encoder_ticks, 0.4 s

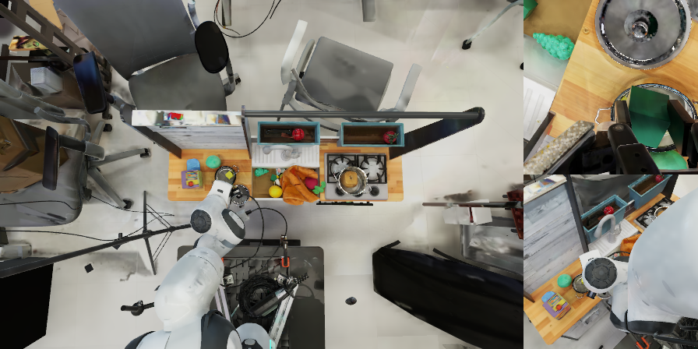R joints 32 41 -20 -128 -27 182 17, 561 119 239, 29 -12 -95, -43 87 -24, 32. Camera 528 -16 1308, 10 0 -99, 4 -100 0
2412,2510,1817,588,1746,4117,2239,32

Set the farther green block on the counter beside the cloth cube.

2532,2442,1772,516,1749,4127,2287,0
